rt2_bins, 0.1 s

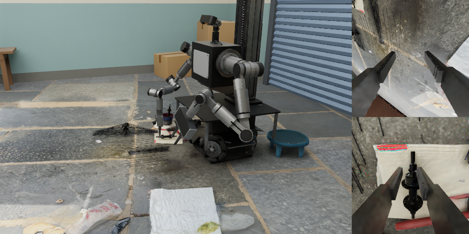R 259 -310 46, 1 -1 -100, -26 -97 1, 22. L 345 241 255, 26 -48 -84, -1 87 -50, 46. Camera 862 1675 937, -32 -88 -34, -94 34 0

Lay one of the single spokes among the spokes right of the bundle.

0 134 142 132 129 128 130 213 128 128 128 128 128 128 125
